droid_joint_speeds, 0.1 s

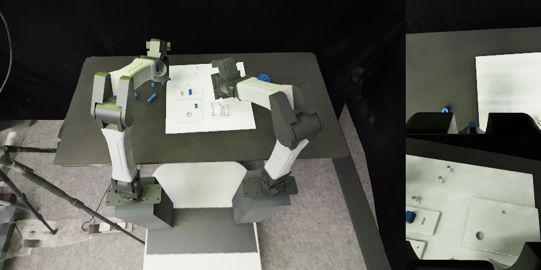R joints 22 97 59 -8 9 8, 393 -113 70, 69 10 -72, 18 -98 3, 48. L joints -15 117 86 -20 -11 -7, 490 150 64, 65 3 -76, -4 -100 -7, 7. Camera -192 2 830, 46 -2 -89, -6 -100 -1

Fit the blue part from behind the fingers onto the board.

[-0.39, 0.01, -0.05, 0.11, -0.14, -0.14, 0.36, -0.38, 0.06, 0.11, -0.23, -0.30, -0.29, 1.00]
